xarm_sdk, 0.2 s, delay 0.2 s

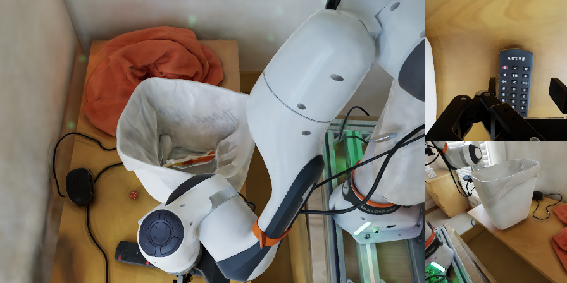R 398 183 72, -7 -15 -99, 9 98 -15, 64. Camera 332 433 1022, 4 -51 -86, -100 -7 0
arm.set_servo_cartesian([398.4, 182.6, 72.0, -171.2, -3.2, 174.3])
arm.set_gripper_position(618)

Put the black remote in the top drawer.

arm.set_servo_cartesian([393.5, 172.6, 21.5, -171.0, -3.3, 174.3])
arm.set_gripper_position(609)
